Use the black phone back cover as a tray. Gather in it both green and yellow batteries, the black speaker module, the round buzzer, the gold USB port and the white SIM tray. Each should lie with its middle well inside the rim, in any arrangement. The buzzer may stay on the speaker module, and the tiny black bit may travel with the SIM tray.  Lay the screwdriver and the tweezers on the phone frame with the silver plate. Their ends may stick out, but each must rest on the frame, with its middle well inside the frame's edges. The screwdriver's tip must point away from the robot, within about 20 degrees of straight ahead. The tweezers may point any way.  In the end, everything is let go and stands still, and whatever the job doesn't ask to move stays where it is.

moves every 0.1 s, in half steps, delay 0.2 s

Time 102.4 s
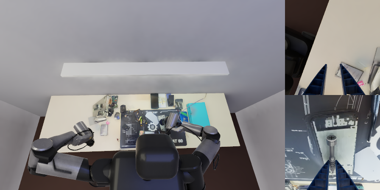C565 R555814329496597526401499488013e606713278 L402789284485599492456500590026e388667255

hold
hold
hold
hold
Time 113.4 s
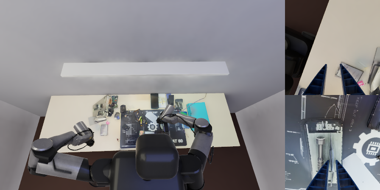C565 R550813325500600499402500480013e595709289 L402789284485599492456500590026e388667255

R502468504
R500480506
R500492506
R500496503
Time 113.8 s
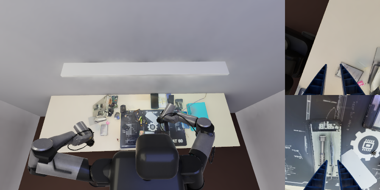C565 R549808326500600499402499480020e597706290 L402789284485599492456500590026e388667255

R500496503
R500496503
R500498503
R501498501
hold
R519476490496500499500e515480498
R556426459483500495500e542438495
R581388433471500493500e560408487
R566402444478500494500e549422485
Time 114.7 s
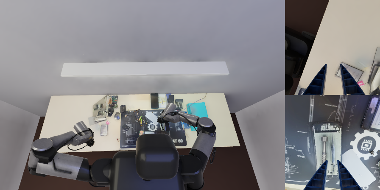C565 R554801321500600492402499480020e600701289 L402789284485599492456500590026e388667255

R531454477493500496500e522462490
R507490493
hold
hold
